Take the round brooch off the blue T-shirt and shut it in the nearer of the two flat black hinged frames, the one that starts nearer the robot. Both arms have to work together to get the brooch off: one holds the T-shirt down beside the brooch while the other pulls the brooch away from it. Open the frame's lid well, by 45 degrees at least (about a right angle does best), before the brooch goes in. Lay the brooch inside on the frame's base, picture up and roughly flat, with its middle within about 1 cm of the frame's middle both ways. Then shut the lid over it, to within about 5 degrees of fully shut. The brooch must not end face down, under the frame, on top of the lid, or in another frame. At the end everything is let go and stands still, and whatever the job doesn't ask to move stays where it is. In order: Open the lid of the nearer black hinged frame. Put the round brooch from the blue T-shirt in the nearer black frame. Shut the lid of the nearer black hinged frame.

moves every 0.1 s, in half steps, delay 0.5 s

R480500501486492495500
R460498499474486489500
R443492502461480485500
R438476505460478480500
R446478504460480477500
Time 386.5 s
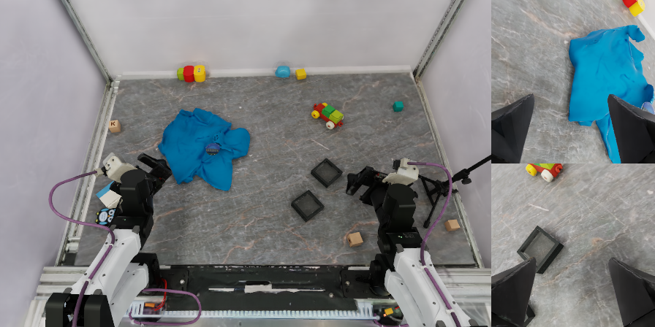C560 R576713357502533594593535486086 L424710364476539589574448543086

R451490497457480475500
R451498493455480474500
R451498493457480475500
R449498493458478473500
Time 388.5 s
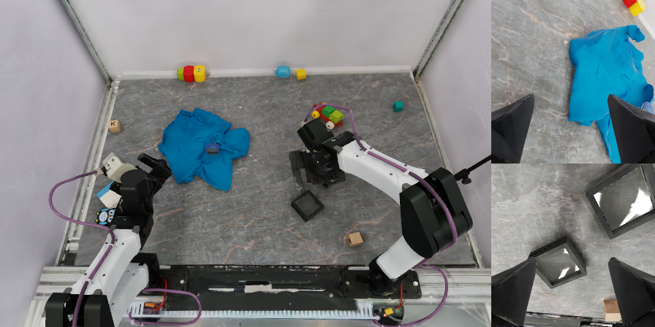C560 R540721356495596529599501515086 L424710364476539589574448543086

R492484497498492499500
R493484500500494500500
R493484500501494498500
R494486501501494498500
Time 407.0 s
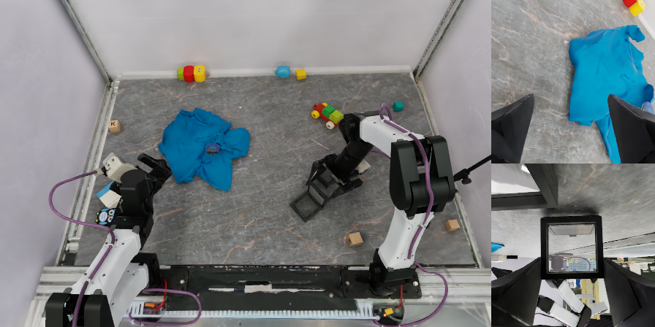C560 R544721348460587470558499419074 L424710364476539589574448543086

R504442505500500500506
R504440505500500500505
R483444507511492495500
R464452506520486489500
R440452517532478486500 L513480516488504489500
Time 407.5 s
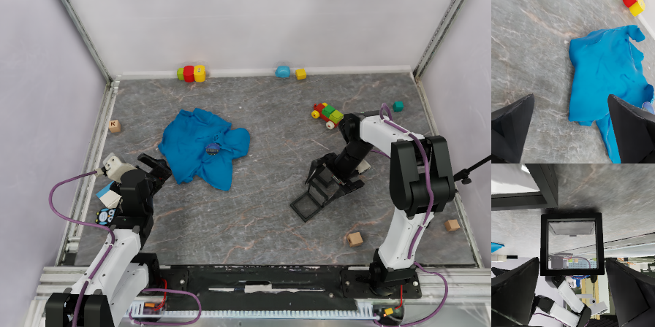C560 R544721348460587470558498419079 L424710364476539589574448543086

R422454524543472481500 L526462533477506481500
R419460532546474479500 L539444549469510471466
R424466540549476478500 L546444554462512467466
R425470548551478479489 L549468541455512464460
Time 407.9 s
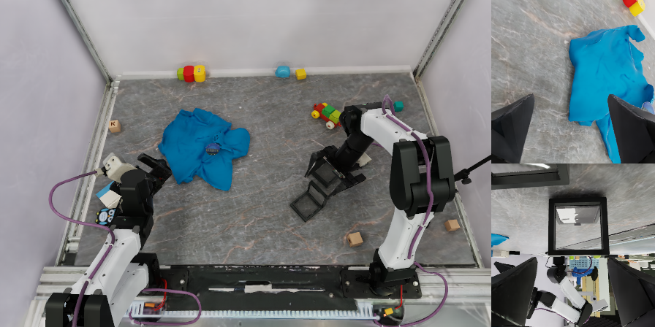C560 R543715350460587471559499419083 L424710364476539589574448543086

R425472555553478481489 L549484531451512461460
R422480556554478479482 L550490530451512461460
R421488557552478478490 L549496527451512461469
R421494557552478478493 L551502525451512461487
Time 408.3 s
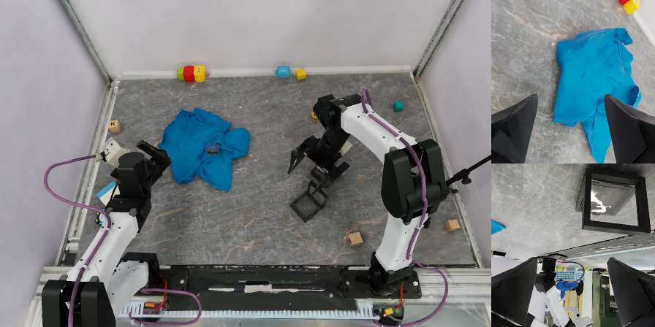C560 R531710352470593479572507431083 L427703371481547586571446545065

R422492560552478478500 L552504527453512460500
R421490564555478480500 L551510525453512460500
R420488566555476480500 L552512527453512460500
R418490565558474480500 L550526523453512460500
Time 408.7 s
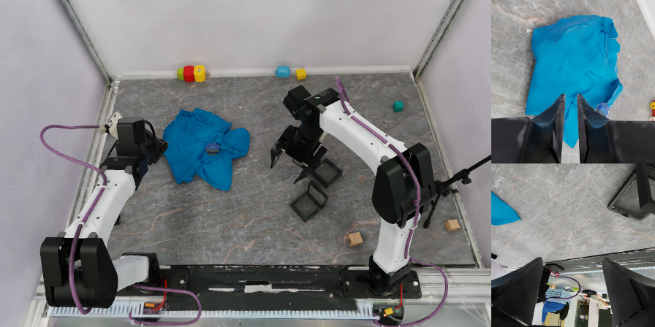C560 R518704357479598497582516446068 L433699380494565575565445552008

R418490565558472480500 L551536521453512460500
R422492563557472481500 L539558507464508468500
R426490561554474482500 L528572498474506477500
R440488558549480485500 L520562489484502484500
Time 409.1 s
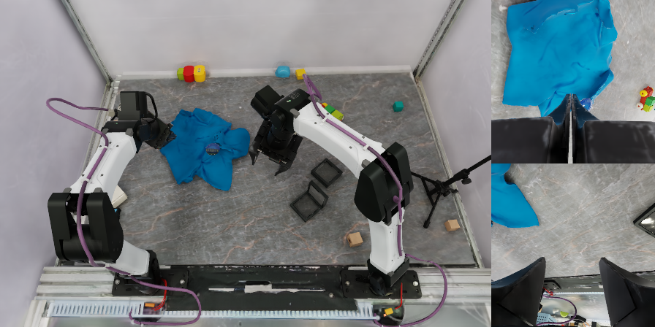C560 R505703362486598514590518461064 L440700388510579560559447560000

R438486557549480485500 L513568492492500490500
R434486556551478487500 L509578497497500491500
R439482553547482489500 L506572499499500492500
R426488553550478488500 L504568501500500493500
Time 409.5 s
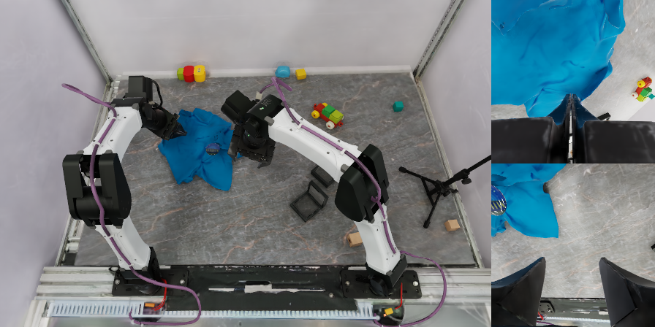C560 R493703367491594532596517479064 L446708393525587543555451568000

R420488556552476488500 L503560507502500494500
R435486552546482490500 L501540506503500495500
R437490549547482492500 L498532499
R442488548547482492500 L494536488
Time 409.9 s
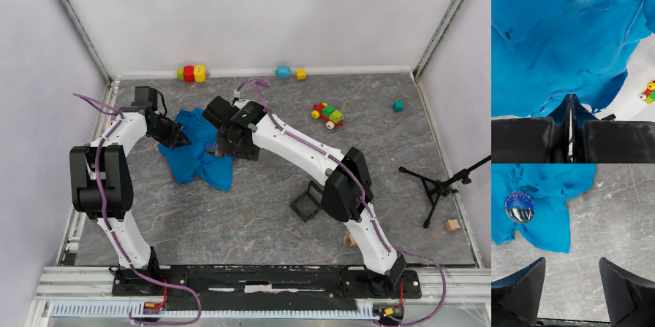C560 R484704372492588546599512493064 L447719392528588538554453570000

R445484547548484494500 L490538483
R453500540538488495500 L489538480492498501500
R466516532528494495500 L489534480491498503500
R475526529522498496500 L489534480489498505500
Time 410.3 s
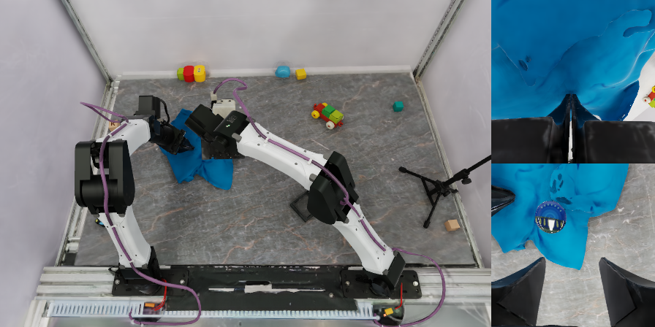C560 R475706375491581557600506507064 L448726393531587539553450569000

R480524525518502498500 L489534480489498505500
R482520522517502500500 L489534478489498505500
R482514519516502501500 L490534479489498505500
R483514517516502501500 L490532479489498505500
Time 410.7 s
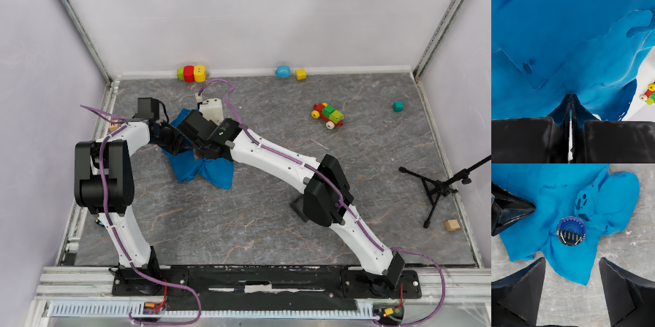C560 R469705379487573567599502517064 L448726393533585542552447567000

R483514517514502500500 L489528480488498504500
R486514517514504500500 L490526479488498504500
R488510514513504499500 L491522482489498505500
R489502512514504500500 L491516482489498505500
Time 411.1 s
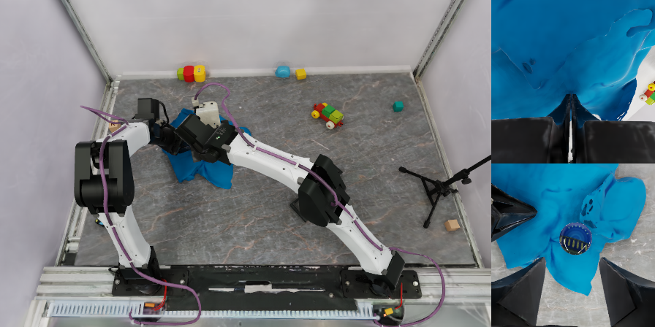C560 R467709381487571569598500518064 L448727393533584542552446567000

R489496512514504500500 L490514483491498503500
R489494512514504500500 L490514483491498503500
R490494510513502502500 L490514483489498505500
R490496510512502501500 L490514483489498505500
